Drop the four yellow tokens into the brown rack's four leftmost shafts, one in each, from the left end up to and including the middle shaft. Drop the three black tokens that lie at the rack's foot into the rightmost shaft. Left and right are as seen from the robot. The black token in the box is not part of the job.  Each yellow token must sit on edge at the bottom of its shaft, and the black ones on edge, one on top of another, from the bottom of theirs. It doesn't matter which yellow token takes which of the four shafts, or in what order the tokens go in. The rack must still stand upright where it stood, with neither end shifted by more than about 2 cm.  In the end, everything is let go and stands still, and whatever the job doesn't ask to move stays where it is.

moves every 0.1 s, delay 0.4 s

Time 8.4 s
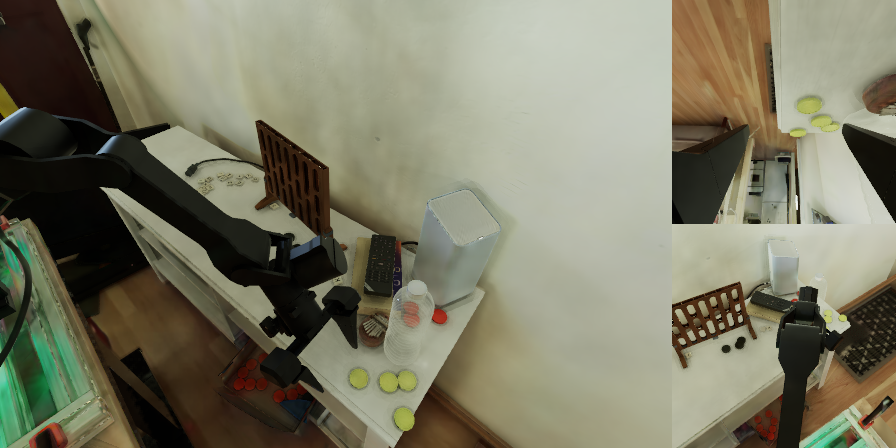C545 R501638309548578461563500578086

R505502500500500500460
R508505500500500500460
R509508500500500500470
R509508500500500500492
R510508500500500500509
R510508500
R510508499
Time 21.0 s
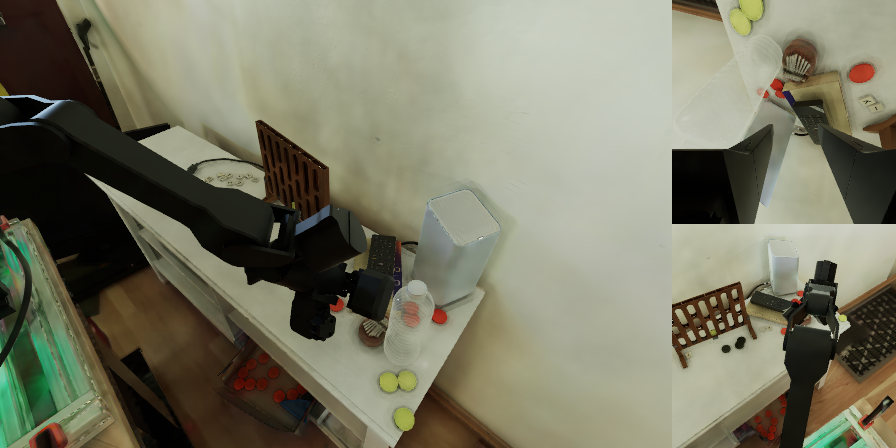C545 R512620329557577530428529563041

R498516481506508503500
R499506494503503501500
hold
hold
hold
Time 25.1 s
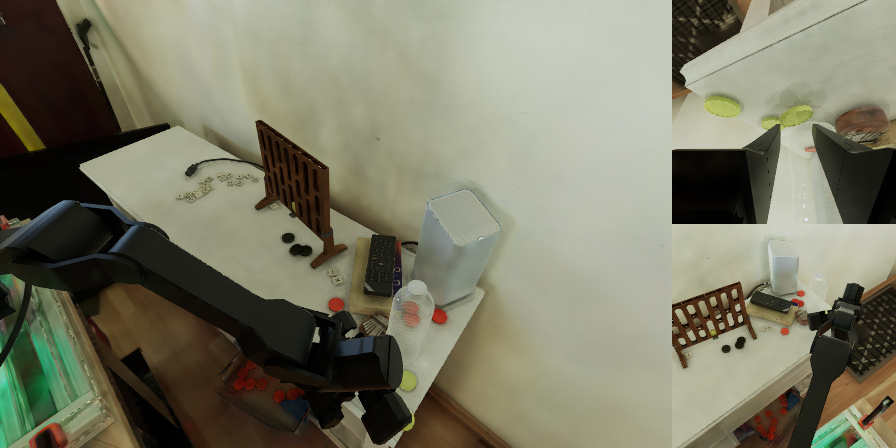C545 R520642311556578527455501589025

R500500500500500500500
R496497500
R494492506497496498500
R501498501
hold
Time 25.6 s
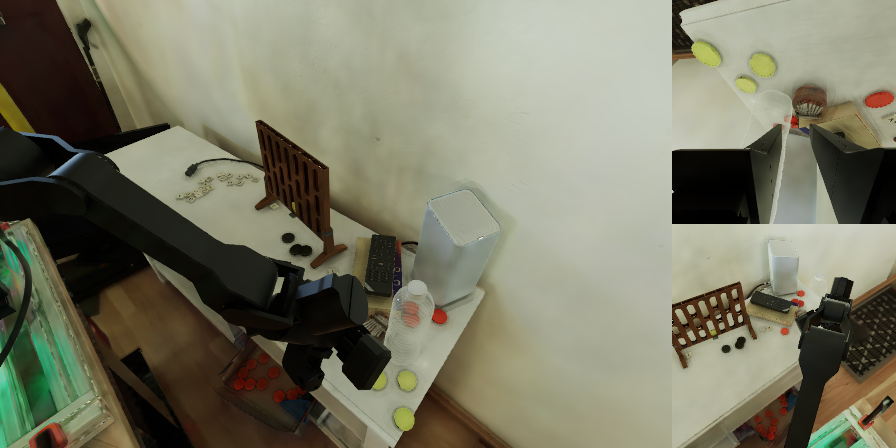C545 R511631318557578527442515580025

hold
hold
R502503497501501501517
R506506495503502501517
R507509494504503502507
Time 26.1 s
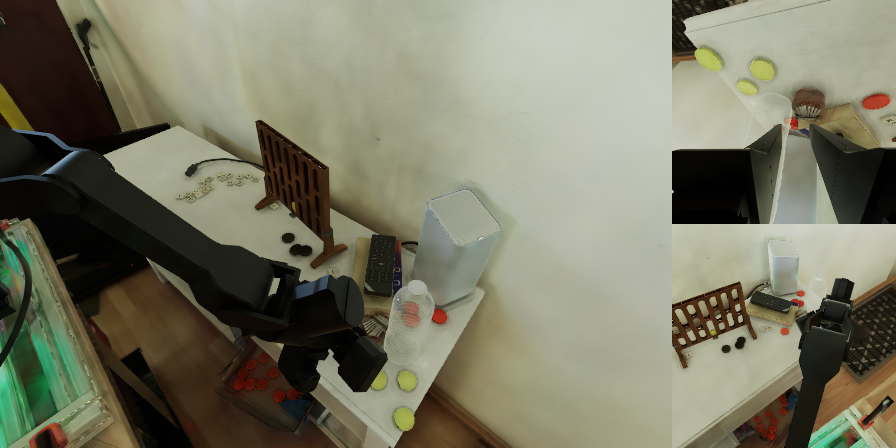C545 R510629319557578527440516578025

R506511492503504502500
R506509494503504502500
R506509494504503501500
R506509494504503502500
R506510492503503502500
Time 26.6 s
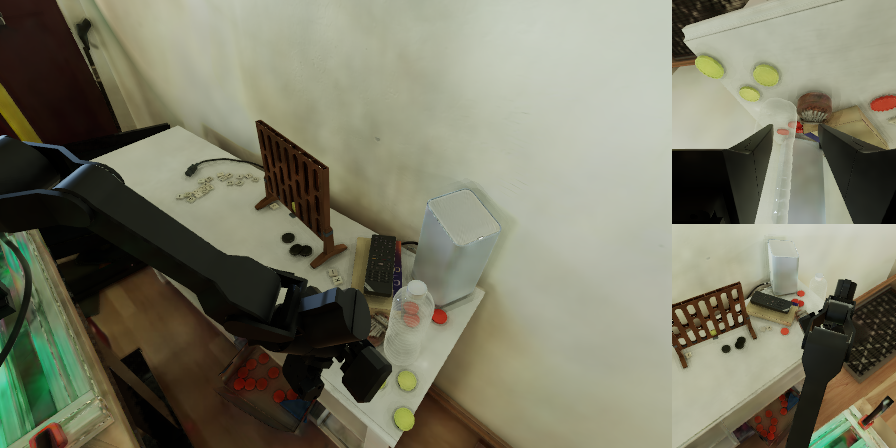C545 R512632317556578528443513581041

R506508494503503501500
R506509494503503501500
R504506497502502501500
R504505497502502501500
R503505497502502501500
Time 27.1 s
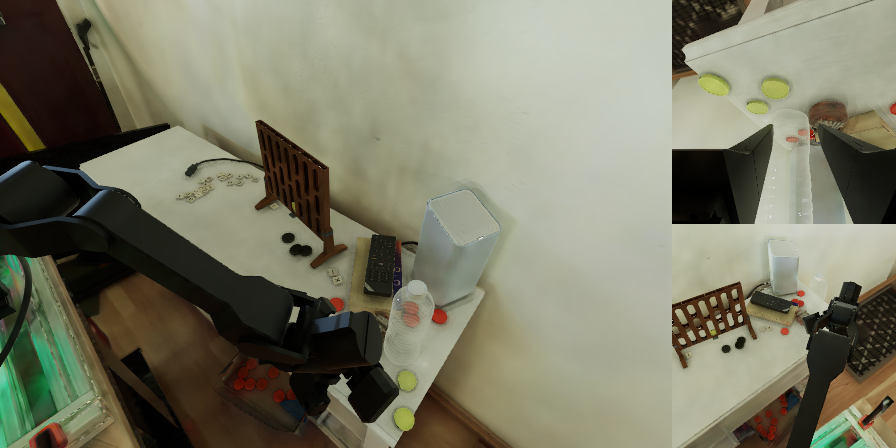C545 R515637313556578529447506585041

R504506496502502501500
R502504498
R502503498502501500500
R502504498
R502505499502501501500
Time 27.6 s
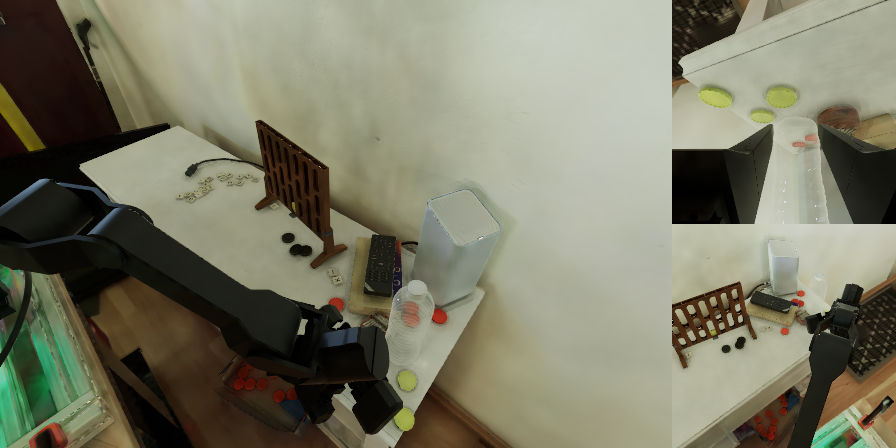C545 R516640312556578530450502587041

R503504497
R502503499
R502503499
R502504499
R502504499501501501500
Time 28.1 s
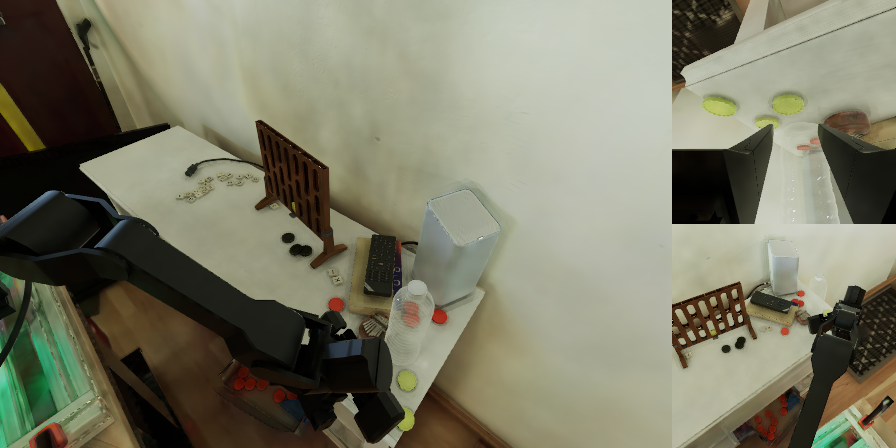C545 R517642310556577530452500588041

R501504498
R502503499
R502504499
R501504500
R500504500
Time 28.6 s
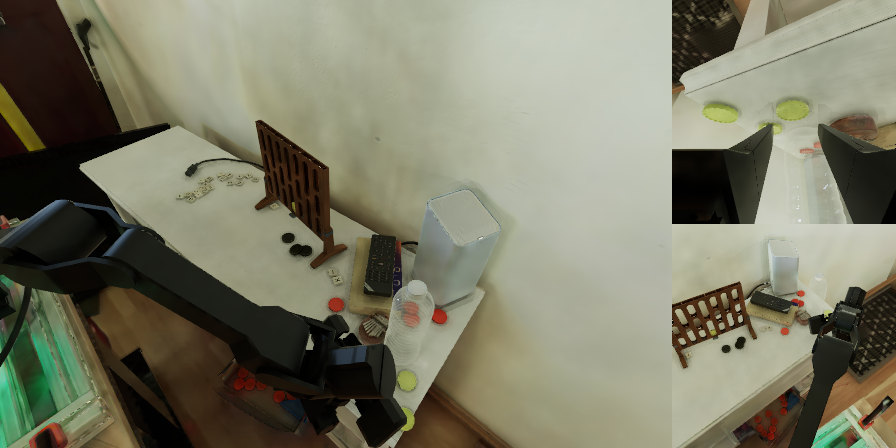C545 R518644309555578531453499588041

R499504500
R500502500
hold
hold
hold
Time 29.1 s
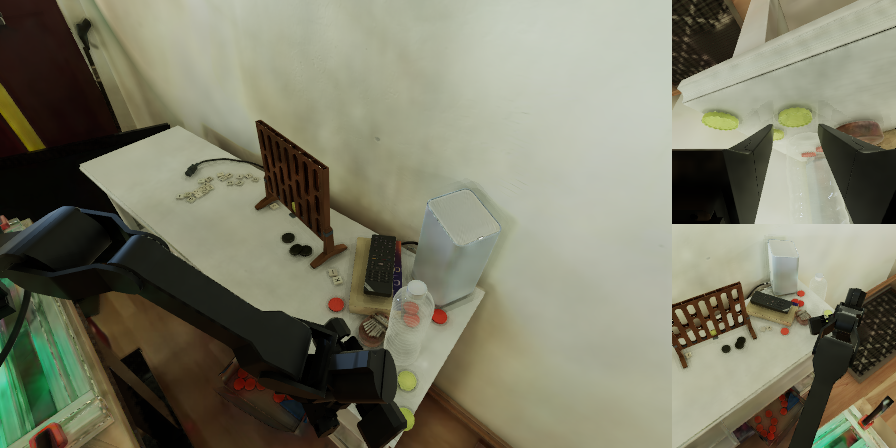C545 R518646309555578531453498588041

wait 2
R500504499
R500506500
R500504499500500500484
R500501500500500500484
R500500501500500500494
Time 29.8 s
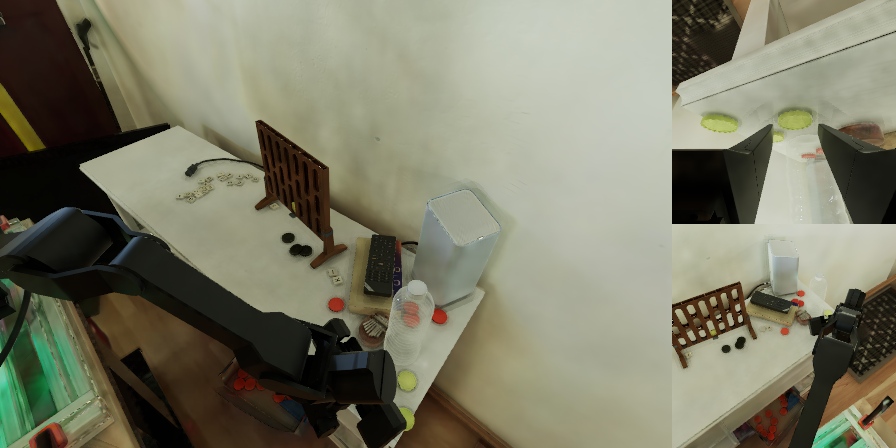C545 R519647309555578531453498588041

hold
hold
hold
R497493503500499500507
R494488506
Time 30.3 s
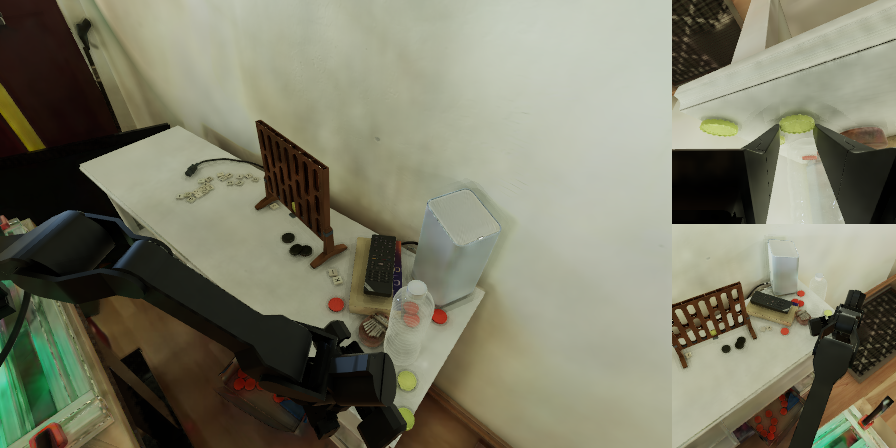C545 R519648309555577531453498588028

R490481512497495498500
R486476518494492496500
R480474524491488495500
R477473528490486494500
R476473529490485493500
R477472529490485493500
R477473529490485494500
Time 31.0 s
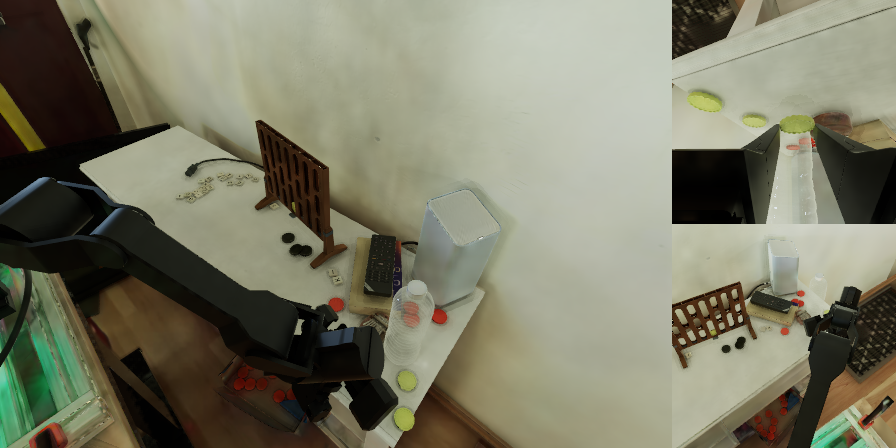C545 R514640315555578531446504584028

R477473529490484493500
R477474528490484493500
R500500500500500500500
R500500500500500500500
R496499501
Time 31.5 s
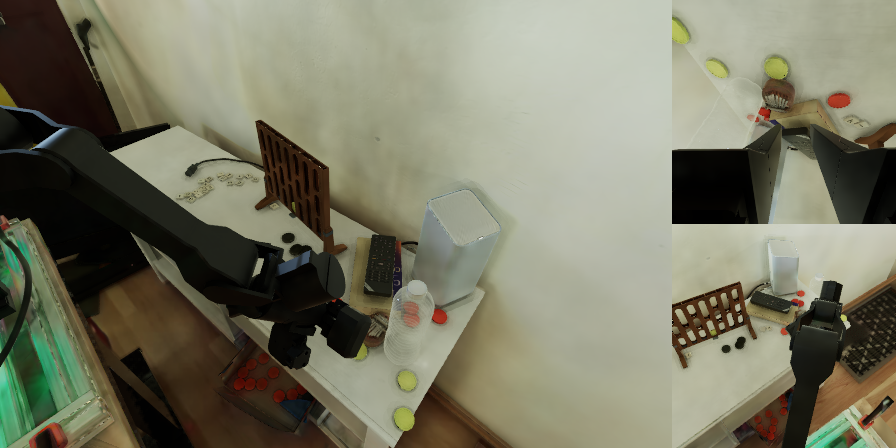C545 R502627330554577532428524565025

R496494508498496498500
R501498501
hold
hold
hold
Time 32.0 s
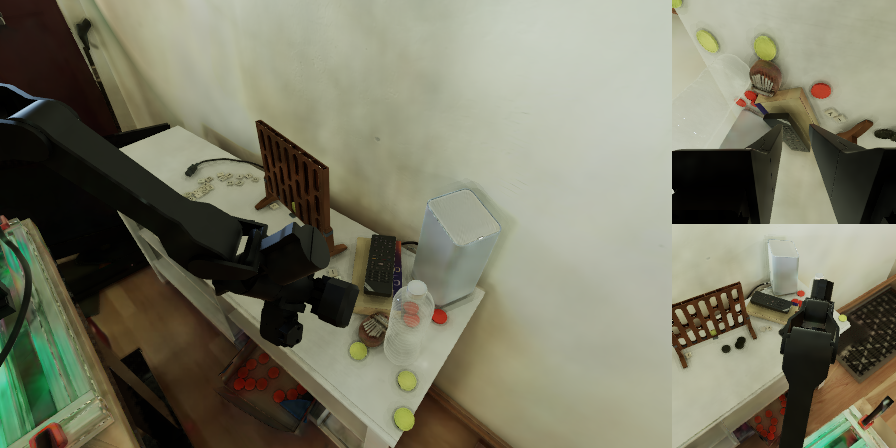C545 R499623335554577533423530556024

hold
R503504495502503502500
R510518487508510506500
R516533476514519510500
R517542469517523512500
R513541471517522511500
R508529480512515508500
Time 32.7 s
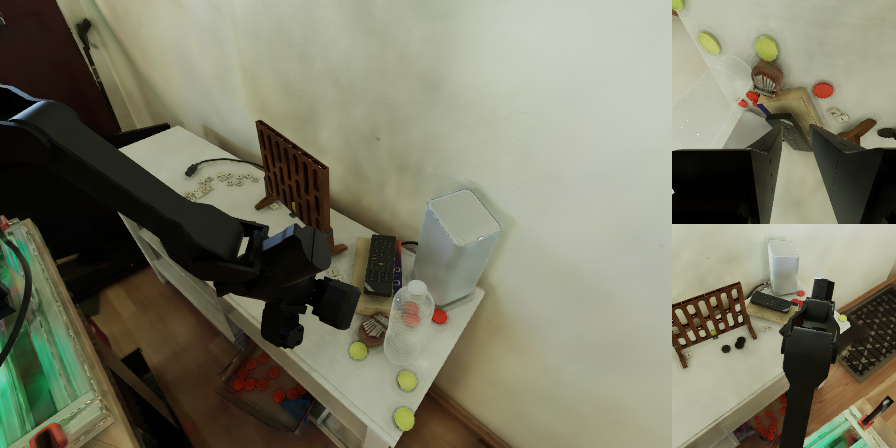C545 R500624333554577533424527560024

R503512491505507504500
R501502498
hold
hold
hold
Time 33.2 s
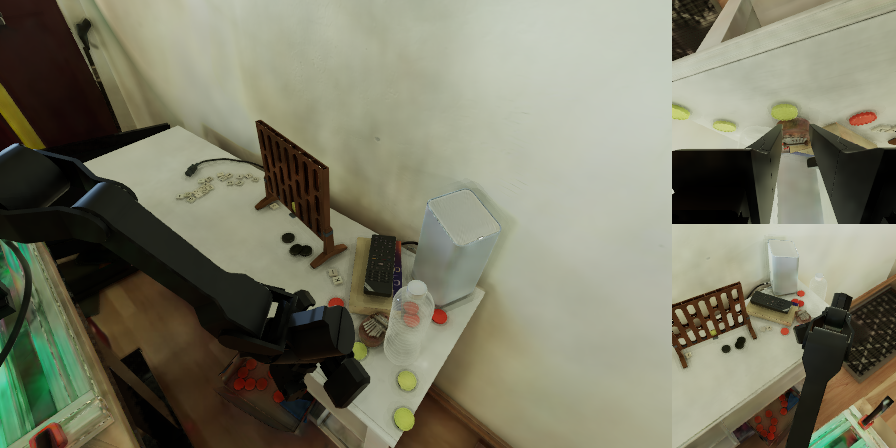C545 R505641321552578534446499584024

R504501501500500500518
R507503501500500500518
R508504502500499499507
R504503500
R503504501
R504503501
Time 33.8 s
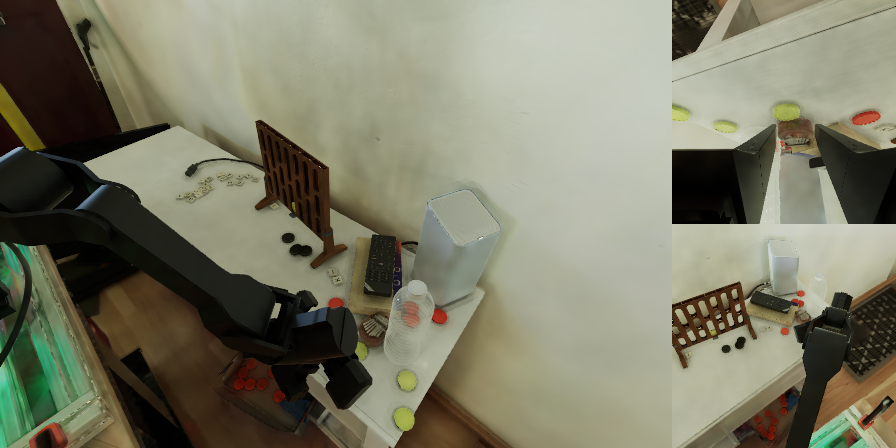C545 R506642321552578534446498584040

R505504500
R504504501
R504503501
R503503500
R503503500
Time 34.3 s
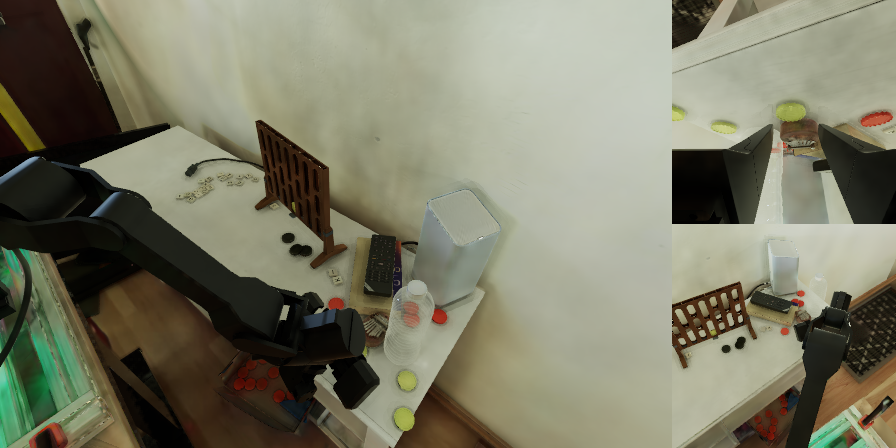C545 R509643321553578535446499584041

R502505500
R502505500
R502504500
R501504501
R501505500
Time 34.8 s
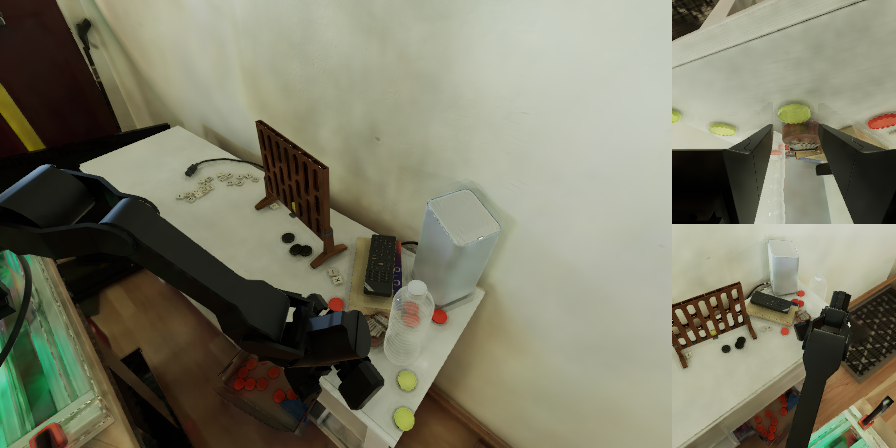C545 R510645322552578535446499584041

R500505500
R500504500
R500503500
R500502500
hold
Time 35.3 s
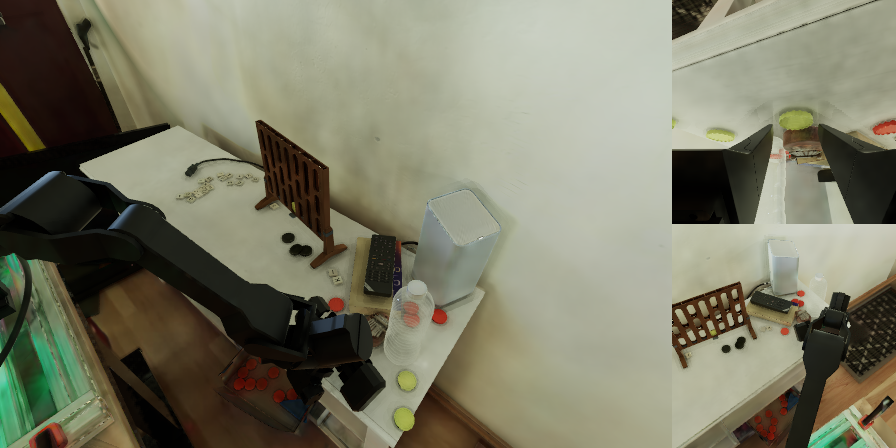C545 R511647322552578535446499584041

hold
hold
hold
R499502499
hold
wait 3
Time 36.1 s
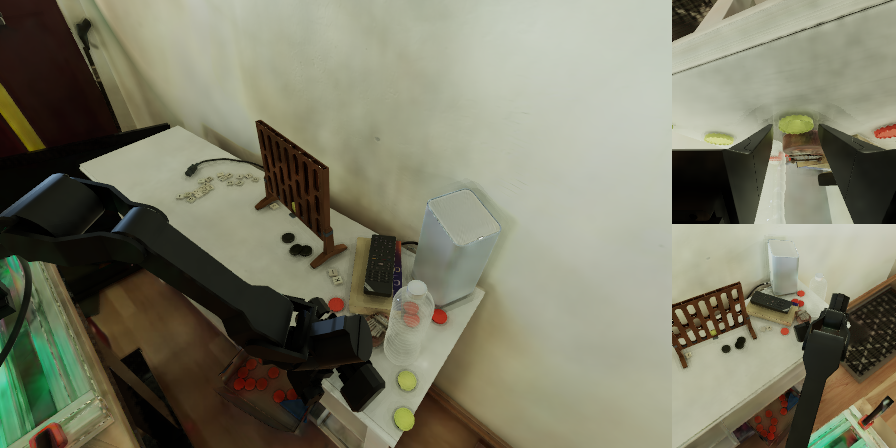C545 R511648322552578535446499584041

R501500501
R502500502
R502500501501500500484
R501500500501500501484
R501499500500500500494
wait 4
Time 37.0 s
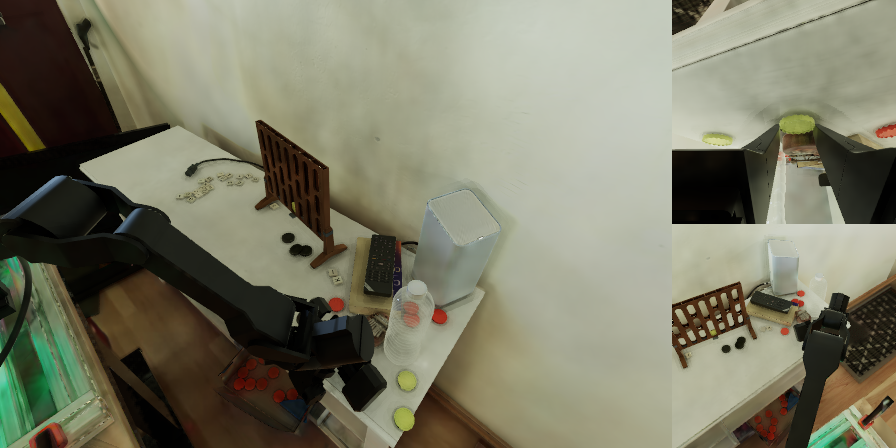C545 R512648322552578535446498584029

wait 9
R500496500
R499493499
R500494500
hold
hold
hold
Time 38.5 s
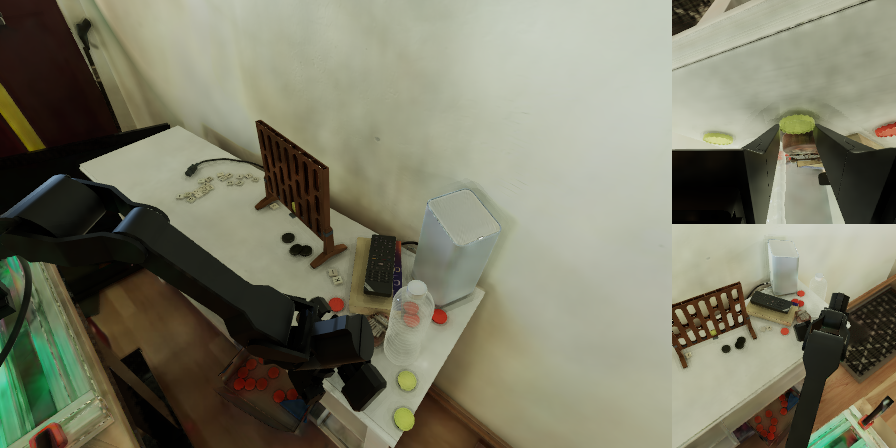C545 R512647322552578535446498584029

R495493501
R492485502
R486480511497495498500
R482479519494491496500
R479477526492487494500
R477475531491484493500
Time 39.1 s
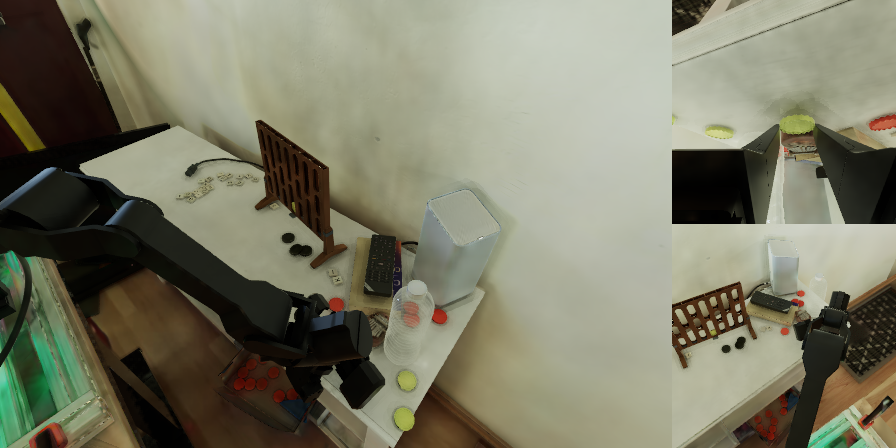C545 R510645322552578535446498584029

R476474533490483493500
R476474533490483492500
R476476531490483492500
R476475532490482492500
R476475531491483493500
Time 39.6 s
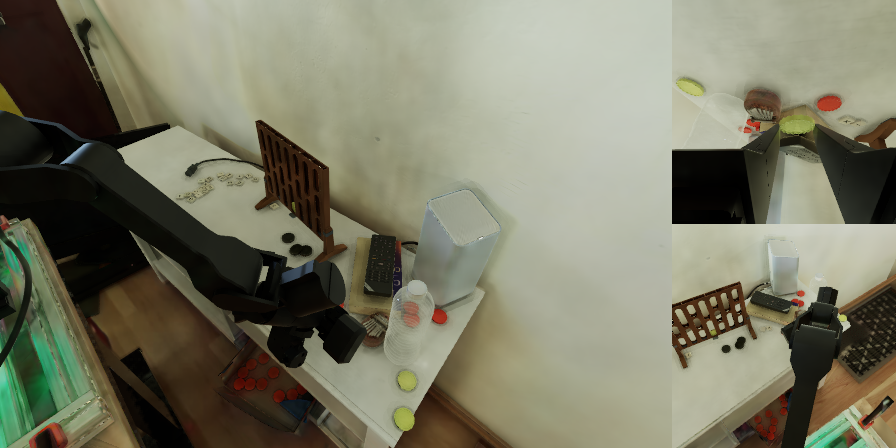C545 R501633334551578537431512571029

R476476530491483492500
R475477529491483492500
R475477528491483492500
R475477529492483493500
R476476530492482492500
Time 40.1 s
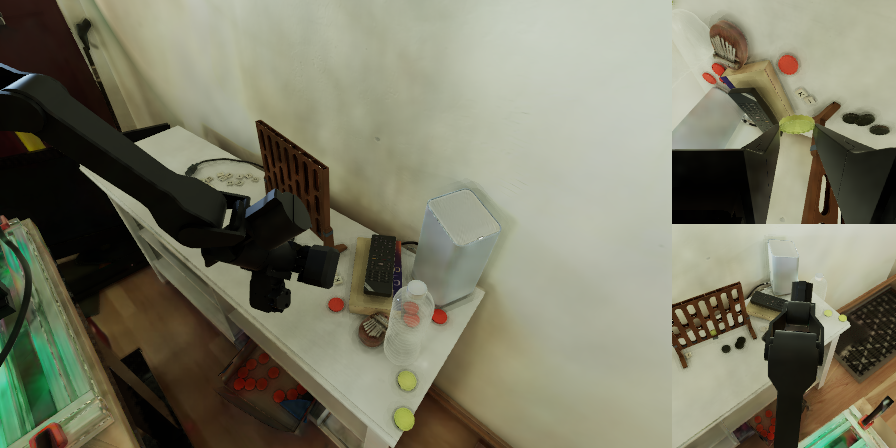C545 R489620350550577539416532544029

R486486518484472485500
R495496505475461478500
R500500498471456474500
R500500500471456474500
R501500500471456474500
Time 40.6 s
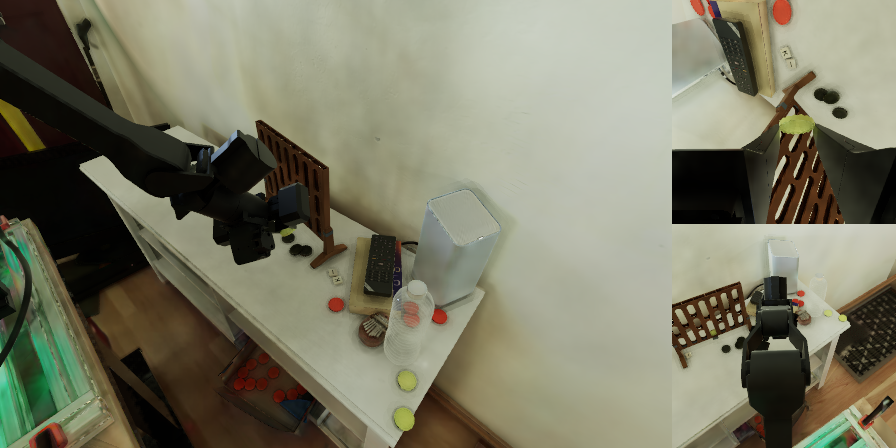C545 R478609365548576543413549509029

R500499500471456474500
R500499500483473485500
R500500500495491495500
hold
hold
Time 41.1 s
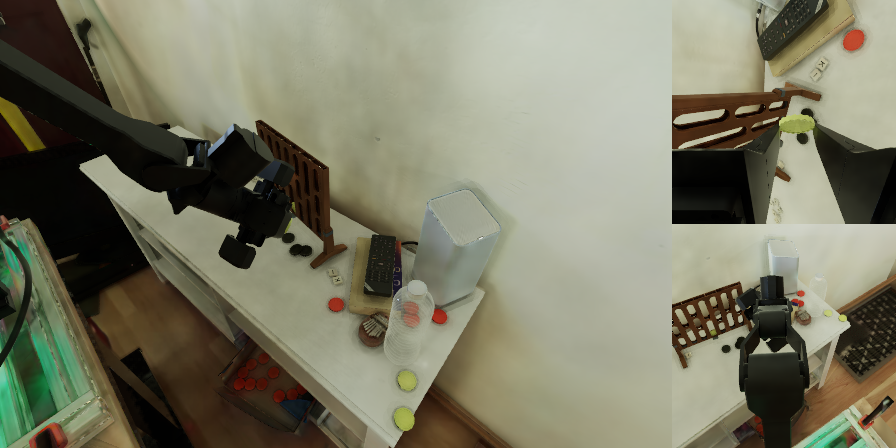C545 R478608365548577542465561429029

hold
hold
R501497505498498498500
R502491519494492493500
R501482537488483485500
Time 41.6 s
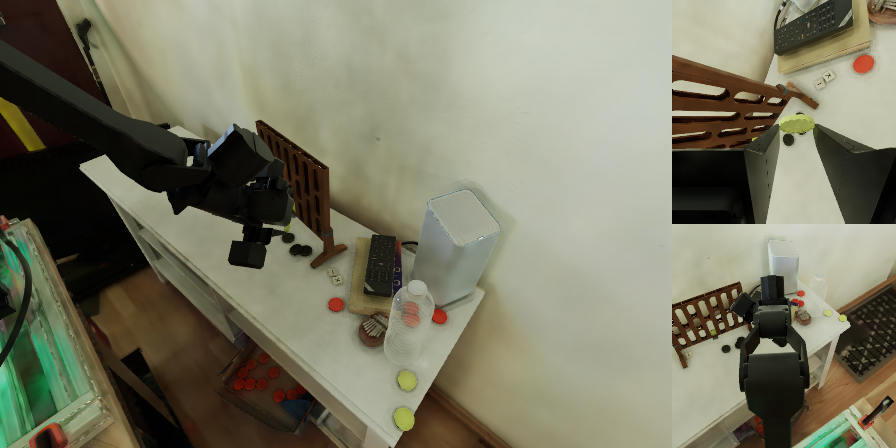C545 R478608365548577543482556419029

R498473552484477479500
R494467562482474475500
R488463566481473473500
R482462565482474473500
R480464558484478476500
R482470545488483481500
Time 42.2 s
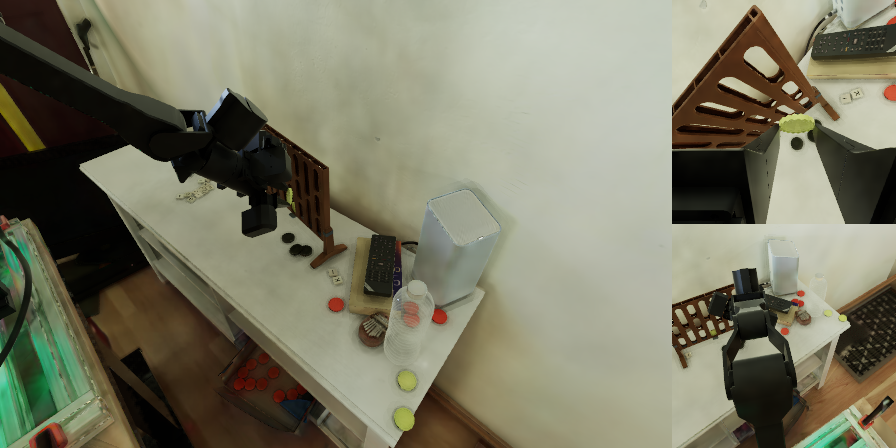C545 R478601381553573542515541410029

R487481527493490488500
R495493510497496495500
hold
hold
hold
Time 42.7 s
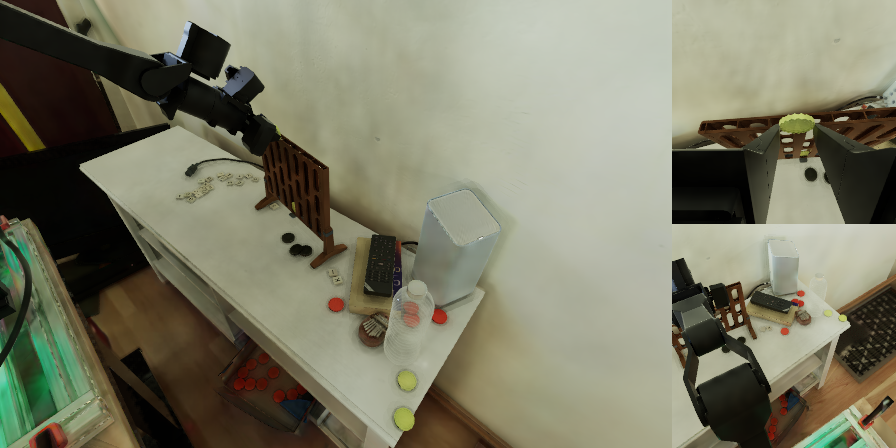C545 R470584409562563547559502419029

hold
R502501500
R503501501
R503502503
R504501503
R503503503
R503501503
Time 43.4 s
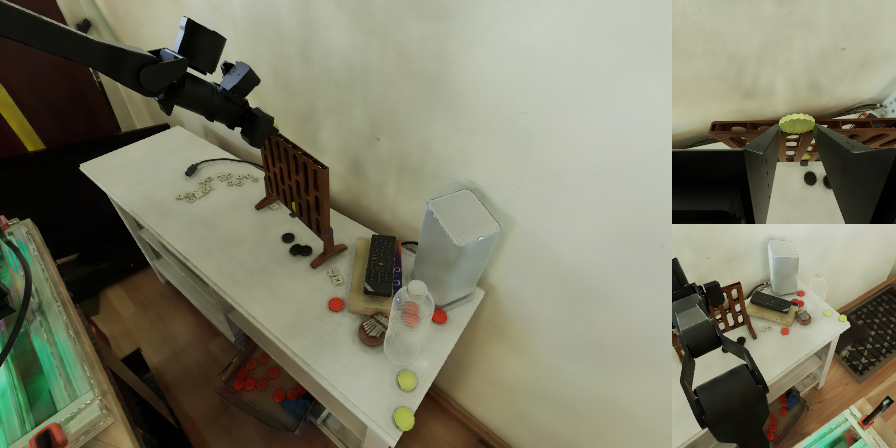C545 R470583411563562547560500420029

R502502502
R501503501
R500504500
R500504500
R500504500
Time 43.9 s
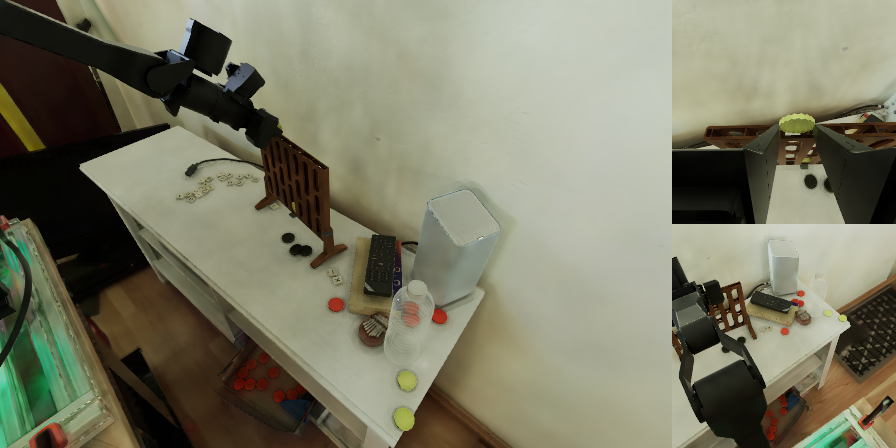C545 R471585412563562547560500420029

hold
hold
hold
hold
R500500500500500500514
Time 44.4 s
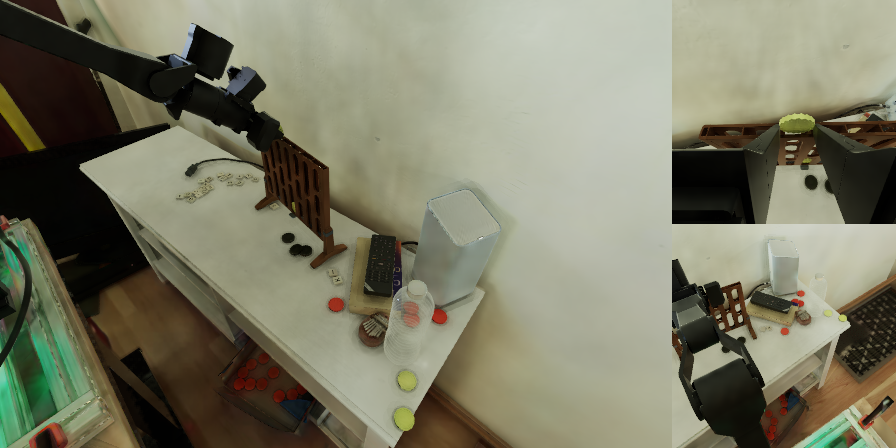C545 R472586412563562547560500420029

R500500500500500500514
R500500499500500500507
hold
hold
hold
hold
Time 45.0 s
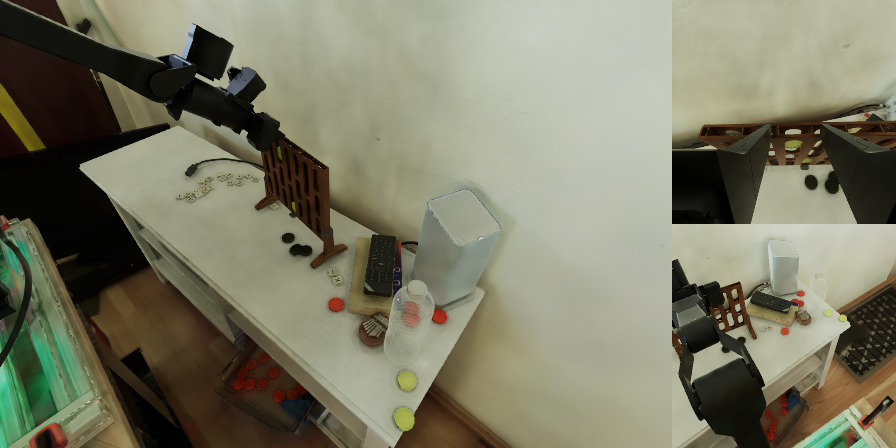C545 R472586412563562547560500420043

R501493498
R502488494500501500500
R503483487502504502500
R504482481504507503500
R505480474506510505500
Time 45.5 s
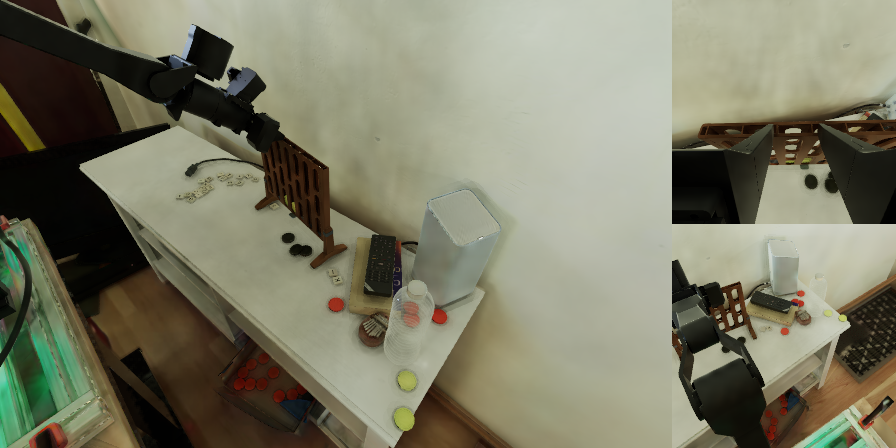C545 R471586412563562547560500420041

R506480470507512506500
R507480468507513507500
R506480469508513506500
R503488482521522514500
R501496494534531521500
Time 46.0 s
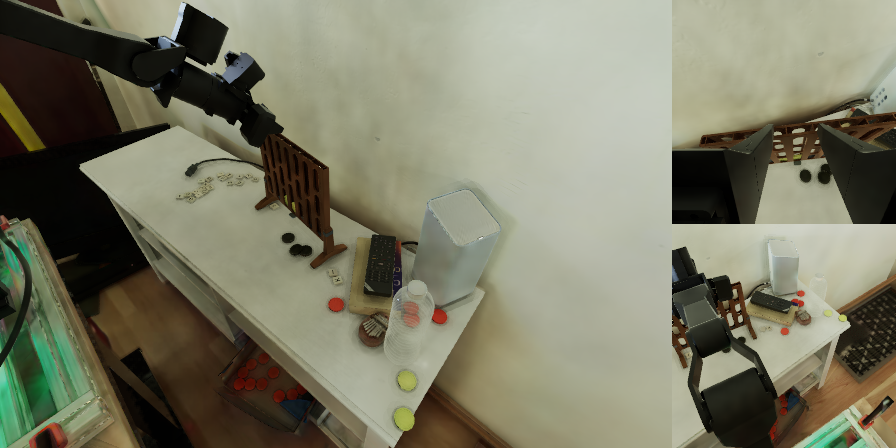C545 R473577403565562544551507414041

R499501501540536525500
R500500500540536525500
R500500500540536525500
R500501499539536525500
R500499500524522515500
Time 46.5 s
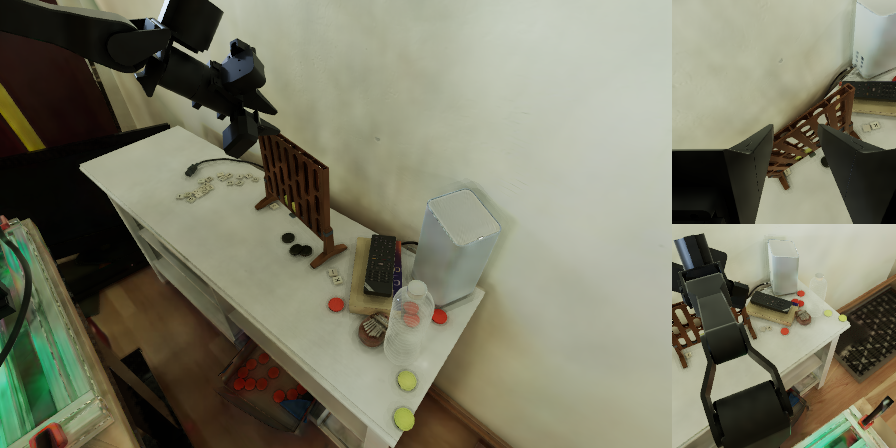C545 R475571394567563540509546412041

R500499500508508505500
hold
hold
hold
hold
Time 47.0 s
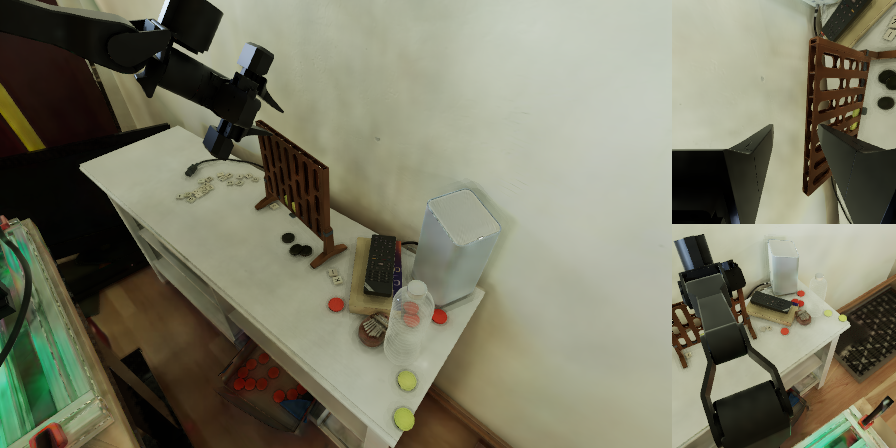C545 R475571394566563540451577460041

R502502498501501501500
R509506493503504503500
R518511487506508505500
R526517480508513507500
R533521473511517509500
R538526464513521511500
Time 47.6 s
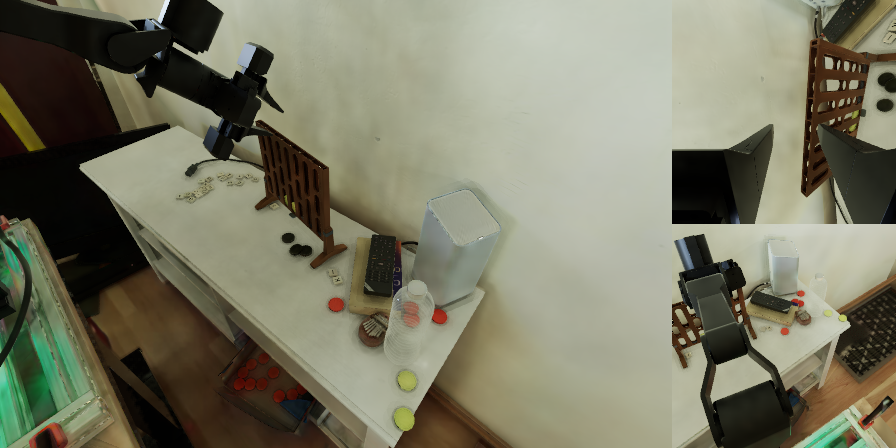C545 R476572393566563539450577460041

R542531456516524513500
R542535449518527513500
R542540442519529513500
R539543435520530513500
R535545430521531512500
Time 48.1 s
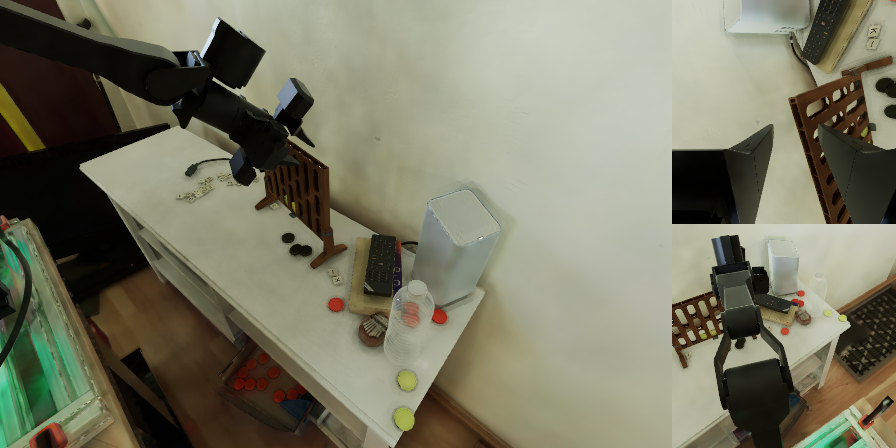C545 R490583379567567532432572490041

R529546427522532512500
R524546426522532511500
R517546426521531509500
R510545428520529508500
R505542433519527507500
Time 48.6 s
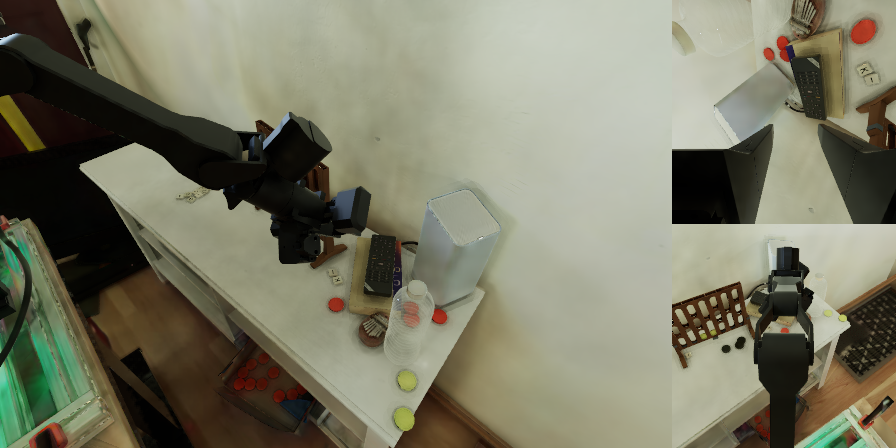C545 R508604347565573520429550550041

R501538441517525506500
R498532449515522505500
R496527459512518504500
R496519469509513503500
R498511483505507501500
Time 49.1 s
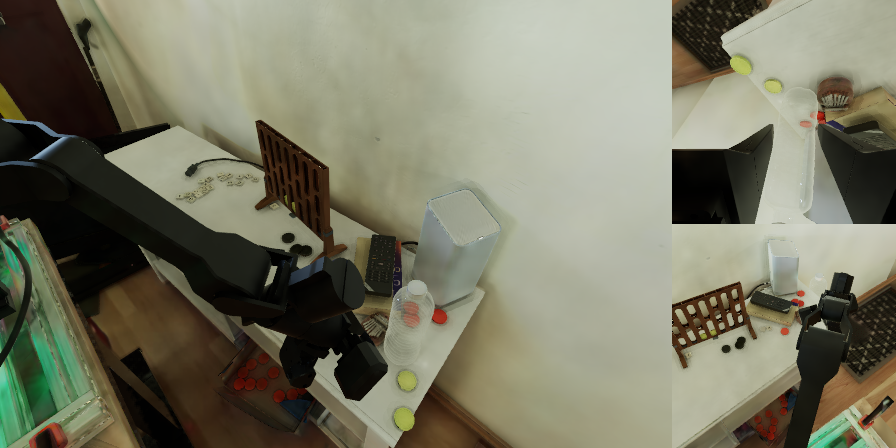C545 R513626311563577512463516592041

R499504493502503500500
hold
hold
hold
hold
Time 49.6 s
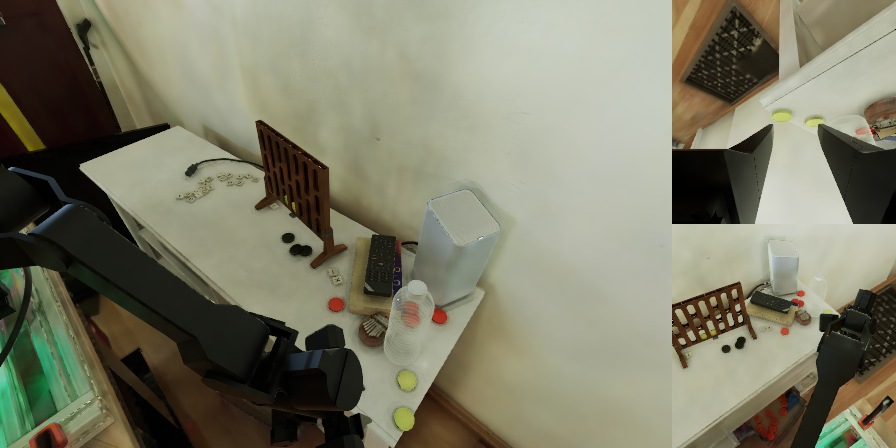C545 R511637295562578509487499599041

hold
R506502500
R511504500
R513506499500501500500
R512506499
R512507499500502501500
R513506498
R507504498
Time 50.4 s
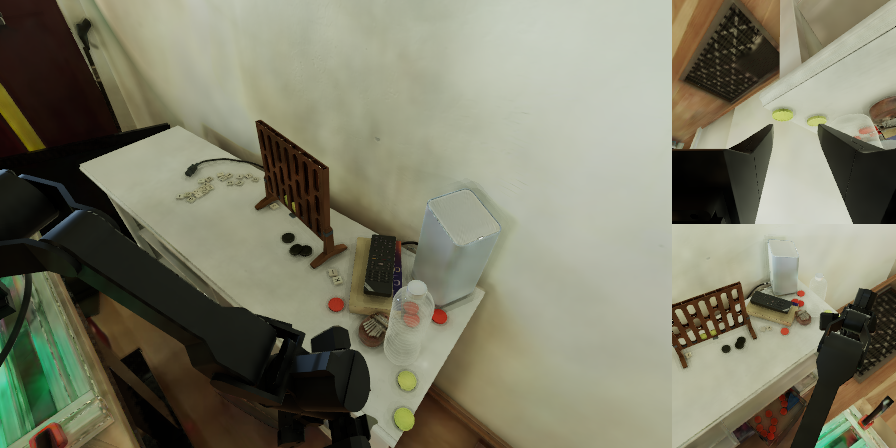C545 R514638295562578509487499599041

R507503498500501500500
R508505499
R508503499
R507504500500501500500
R508505499
